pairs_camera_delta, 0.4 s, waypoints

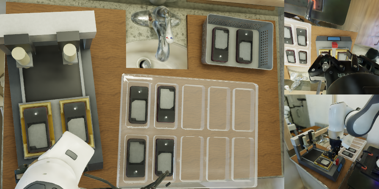R -204 158 688, -25 5 97, -96 11 -25, 69. Camera 868, 23 -7 -97

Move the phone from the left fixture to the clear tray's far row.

position x=-27 y=-52 z=-10 rotation rx=-1.2 ry=+0.8 rz=-0.1 grip=+1
